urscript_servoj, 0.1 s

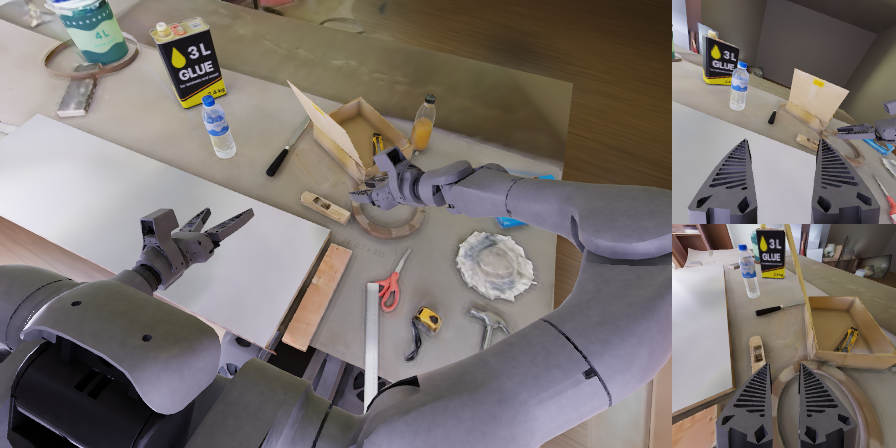R joints 45 -40 -145 -101 93 -3 14, 585 1 93, 31 64 -70, 90 -43 0, 51. L joints 142 -18 -9 -168 -18 31 -11, 354 253 143, 93 -1 -36, 12 -93 34, 119. Camera 1 -173 836, 51 21 -83, 40 -92 1
servoj([0.7778, -0.6938, -2.5267, -1.7564, 1.6270, -0.0547, 0.2396]) # right
rq_move(146) # right
servoj([2.4713, -0.3105, -0.1551, -2.9292, -0.3151, 0.5480, -0.2001]) # left
rq_move(2) # left

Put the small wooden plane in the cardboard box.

servoj([0.7427, -0.6524, -2.5134, -1.7018, 1.5569, -0.0192, 0.3419]) # right
rq_move(144) # right
